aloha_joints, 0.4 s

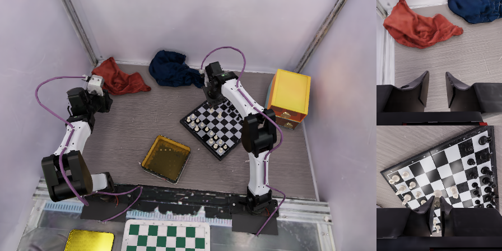R joints 25 121 108 -55 0 0, 423 -105 107, 34 16 -93, 43 -90 0, 12. L joints 18 71 42 3 24 12, 372 362 166, 90 -13 -41, -15 -99 0, 32. Camera -195 -34 991, 49 3 -87, 8 -100 1
[0.314, 1.245, 0.731, 0.050, 0.418, 0.212, 0.37, 0.435, 2.110, 1.880, -0.959, 0.008, 0.001, 0.13]

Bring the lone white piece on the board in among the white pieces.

[0.314, 1.245, 0.731, 0.050, 0.418, 0.212, 0.37, 0.628, 1.860, 1.467, -0.781, 0.011, 0.001, 0.00]
